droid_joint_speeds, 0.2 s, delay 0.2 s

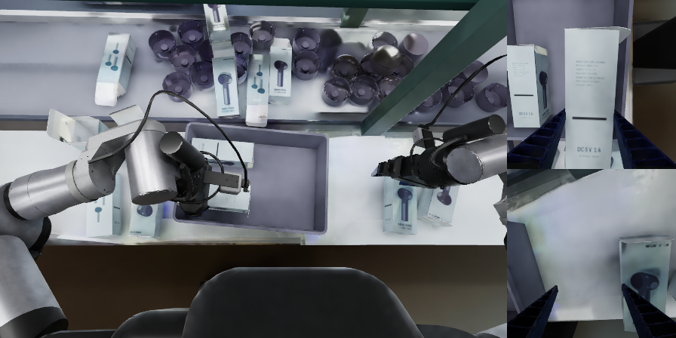R joints -20 -73 14 -100 -80 79 -59, 340 -377 121, 15 16 -97, -22 -96 -19, 85. L joints -56 57 -46 -124 78 88 110, 288 98 175, -3 -26 -96, -100 9 0, 61. Camera 167 11 884, 25 -3 -97, 0 -100 3

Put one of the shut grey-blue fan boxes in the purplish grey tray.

[-0.14, 0.02, 0.12, 0.23, 0.06, 0.13, -0.20, 0.17, 0.00, 0.00, 0.00, 0.00, 0.00, 0.00, 0.00, 0.44]
